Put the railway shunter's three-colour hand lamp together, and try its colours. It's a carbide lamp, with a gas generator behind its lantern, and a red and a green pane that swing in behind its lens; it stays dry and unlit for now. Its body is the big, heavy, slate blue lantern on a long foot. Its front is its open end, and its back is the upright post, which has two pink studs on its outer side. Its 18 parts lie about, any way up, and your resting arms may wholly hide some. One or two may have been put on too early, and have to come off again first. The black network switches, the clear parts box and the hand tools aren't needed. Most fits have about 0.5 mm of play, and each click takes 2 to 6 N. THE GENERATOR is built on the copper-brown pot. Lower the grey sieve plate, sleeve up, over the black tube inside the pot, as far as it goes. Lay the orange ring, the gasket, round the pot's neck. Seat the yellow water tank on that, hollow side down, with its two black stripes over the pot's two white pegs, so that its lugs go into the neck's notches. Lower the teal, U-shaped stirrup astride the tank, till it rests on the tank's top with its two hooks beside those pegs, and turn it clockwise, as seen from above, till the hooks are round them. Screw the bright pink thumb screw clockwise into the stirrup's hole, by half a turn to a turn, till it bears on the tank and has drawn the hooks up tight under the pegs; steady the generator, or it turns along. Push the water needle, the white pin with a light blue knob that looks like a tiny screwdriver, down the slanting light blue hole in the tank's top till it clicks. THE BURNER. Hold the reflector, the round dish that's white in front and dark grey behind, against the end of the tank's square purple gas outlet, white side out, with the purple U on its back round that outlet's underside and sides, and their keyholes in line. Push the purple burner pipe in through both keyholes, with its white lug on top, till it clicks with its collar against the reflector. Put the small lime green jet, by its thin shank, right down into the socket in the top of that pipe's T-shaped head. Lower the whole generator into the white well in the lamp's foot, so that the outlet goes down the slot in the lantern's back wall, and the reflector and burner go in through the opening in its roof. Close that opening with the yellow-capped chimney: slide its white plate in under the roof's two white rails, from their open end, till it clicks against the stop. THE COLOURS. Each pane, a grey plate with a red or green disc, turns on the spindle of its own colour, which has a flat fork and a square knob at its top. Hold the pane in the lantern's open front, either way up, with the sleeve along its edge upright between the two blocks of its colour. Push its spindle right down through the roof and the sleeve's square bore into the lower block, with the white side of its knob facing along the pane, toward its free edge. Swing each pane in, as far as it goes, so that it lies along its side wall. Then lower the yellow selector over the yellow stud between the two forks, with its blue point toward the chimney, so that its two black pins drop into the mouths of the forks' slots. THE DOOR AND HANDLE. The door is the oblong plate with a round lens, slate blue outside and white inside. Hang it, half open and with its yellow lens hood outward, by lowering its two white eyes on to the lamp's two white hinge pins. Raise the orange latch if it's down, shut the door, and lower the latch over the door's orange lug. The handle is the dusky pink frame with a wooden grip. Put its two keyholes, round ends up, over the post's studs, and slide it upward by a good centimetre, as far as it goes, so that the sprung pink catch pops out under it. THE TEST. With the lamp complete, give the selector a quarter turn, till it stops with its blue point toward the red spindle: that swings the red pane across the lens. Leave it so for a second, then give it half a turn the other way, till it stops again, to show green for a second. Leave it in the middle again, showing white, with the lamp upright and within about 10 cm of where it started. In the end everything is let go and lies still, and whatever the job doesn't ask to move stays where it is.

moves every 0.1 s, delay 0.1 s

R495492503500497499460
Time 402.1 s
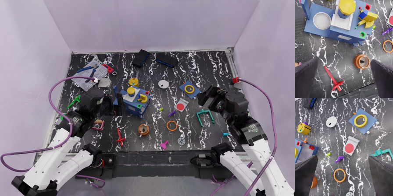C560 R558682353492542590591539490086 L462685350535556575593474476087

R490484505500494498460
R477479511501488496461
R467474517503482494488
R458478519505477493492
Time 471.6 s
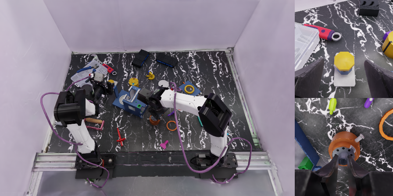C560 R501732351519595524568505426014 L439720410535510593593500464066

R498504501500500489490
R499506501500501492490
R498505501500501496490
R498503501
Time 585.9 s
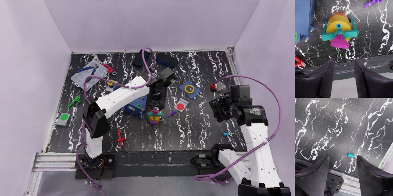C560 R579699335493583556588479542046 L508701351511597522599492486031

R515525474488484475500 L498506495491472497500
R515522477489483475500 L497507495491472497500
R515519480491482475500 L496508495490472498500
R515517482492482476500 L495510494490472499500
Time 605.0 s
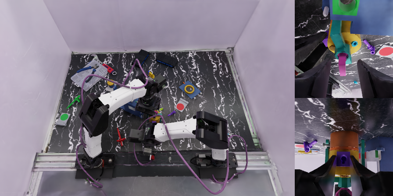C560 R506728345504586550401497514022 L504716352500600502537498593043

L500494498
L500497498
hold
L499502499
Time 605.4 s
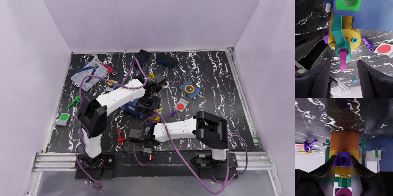C560 R506728345504586550401497514022 L504714352501600503535496593043

L498502500
hold
hold
L499501500499500501460
L499501500499500501460
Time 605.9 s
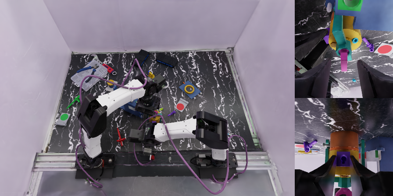C560 R506728345504586550401497514022 L504715352501600503535497594037

L499501500499500501470
L499501500500500501492
L499501500500500501492
L499501500500500501492
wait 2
L500501502
L500501504
L500501504500513501492
L500501504500525501492
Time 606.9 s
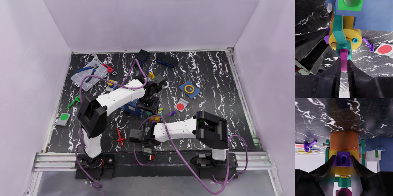C560 R506728345504586550401497514022 L504715352501600503536497593009

L502501503501537501492
L502501503501543500492
L502501503501546500492
L501501503501547500492
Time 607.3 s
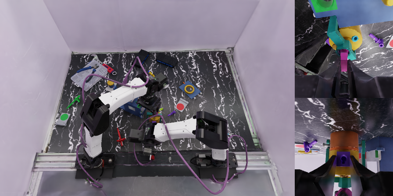C560 R506728345504586550401497514022 L504715352500600503562497579009

L501501503501548500492
L500501503501549500492
L500501503501549500492
L501501502501549500492
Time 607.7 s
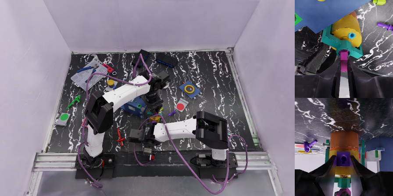C560 R506728345504586550401497514022 L505715351501600503589498546009

L501501502501549500492
L501501503501549500492
L502501502501550499492
L502501502501550499492
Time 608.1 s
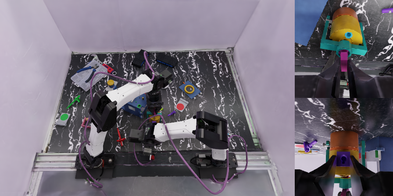C560 R506728345504586550401497514022 L505715351501600503600499505009

L502501502501550500492
L502501502501550500492
L502501502501550500492
L502501502501550500492
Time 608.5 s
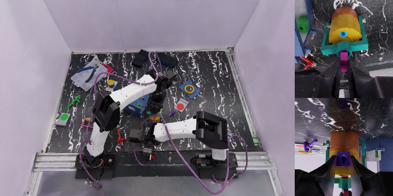C560 R506729345504586550401496514022 L506715350502600502593499463009

L502501503501539500492
L502501504501527500492
L502501504501517499492
L502501504501511499492
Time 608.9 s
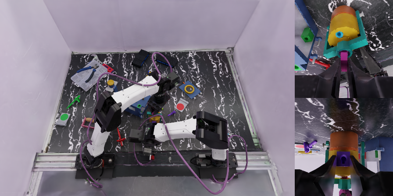C560 R506729345504587550401496515022 L505715349503600502577499437009

L502501504500509499492
L502501504500508499492
L502501504501507499492
L502501504501505499492
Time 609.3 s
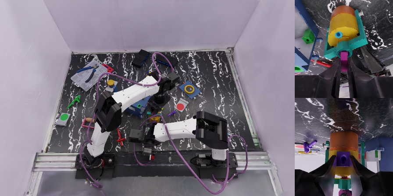C560 R506729345504587550401496515022 L505715349503600501574499433009

L502501504501503499492
L502501504
L503501503
L503501502
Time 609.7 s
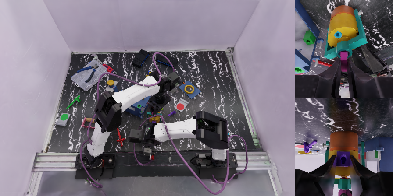C560 R506729345504587550401496515022 L505715349503600501571499430009

L502501502
L502501502
L502501502
L502501501
L502500501
L502501501
L502501501
L502501501
L502501501
L501500501
R500500500500500499527 L501500501501499500527
R500500500500500499527 L501500501501499500527
R500500500500500500525 L501500501500499500524
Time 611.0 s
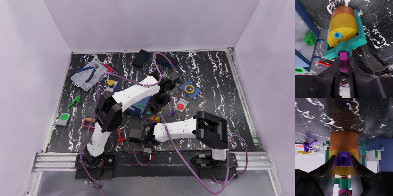C560 R506729345504586550401496514022 L505715349503600501571499429010

R499502499 L499499497
R499502499 L498498495498497500500
R499502498 L499497494498497500500
R499502498 L499497494498498500500
R498495495 L498489494
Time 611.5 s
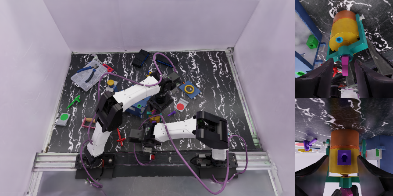C560 R506728345505586551401497514048 L506716350503600503570500428034

R498488493 L497481495499499499500
R498480492 L498475495
R497474492 L497472495500499498500
R497478492 L496479494
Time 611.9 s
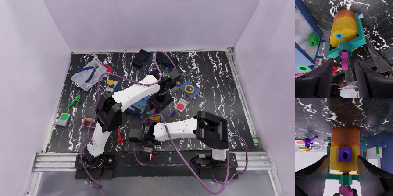C560 R506726345506586551401498514048 L507712351504600504570500429034

R499486493 L495486494
R501494494 L495491494
R501497495 L497492494
R500498495 L498492495
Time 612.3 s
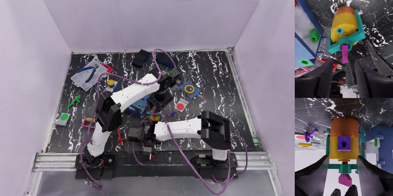C560 R506722345505586551401497514048 L506709350504600504570500429034

R499497495 L498492496
R498497495 L498492496
R498497497 L499492497
R498498499 L500493498
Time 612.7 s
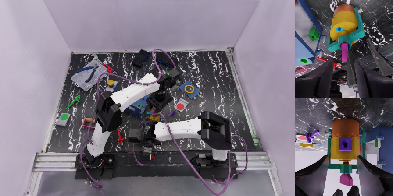C560 R506722344505586551401497515048 L506709350504600503571500429034

L500495499
hold
hold
hold
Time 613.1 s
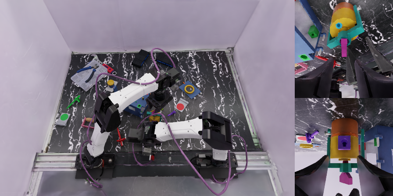C560 R506721343504586550401496515048 L505707349505600503571499430034

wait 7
R500505502 L500506500
R501510504 L500511500
R501510504 L500511500
R502514504 L499514499498499501500
R504517503 L499514500
R506520503 L500516500
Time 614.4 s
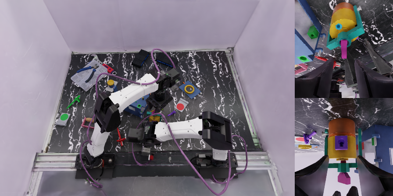C560 R505721343502586550401494515048 L505708349504600503571499430034

R507522504499500496500 L499518499
R507523504499500496500 L500517500
R507524504499500495500 L500517501499499501500
R507524503499499495500 L500514501
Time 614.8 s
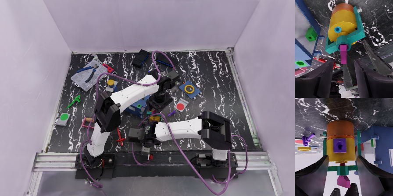C560 R504723344501586551402492515048 L505712349504600502571499430034

R508521502499499495500 L500512501
R508518502499499495500 L499511500
R508516502499499495500 L498511499
R508516502499499494500 L498511499
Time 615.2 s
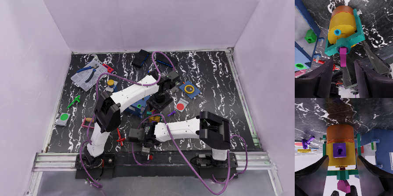C560 R504725344501586551402491516048 L506712349504600503571499430034

R508516502499499494500 L498510499
R508514501499499494500 L498508500
R506509500499499496500 L500505501
R502503500 L500504501
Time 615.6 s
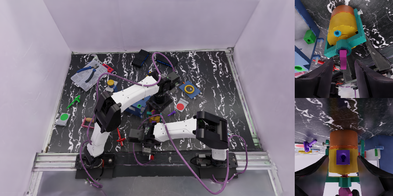C560 R506728345504586550401496515048 L505714349503600502572499430034

L500502501
L499502500
L499502500
L499502499
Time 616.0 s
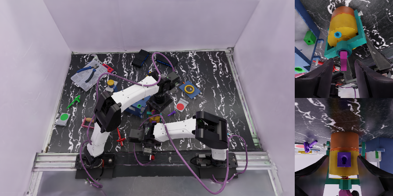C560 R506729345505587550401497514048 L505714349504600502572499430034

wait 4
R500499500500500501460 L500501500500500500466
R500499500500500501460 L500501500500500500466
R500499500500500500463 L500501500500500500478
R501499500500501500479 L500500500500500500492
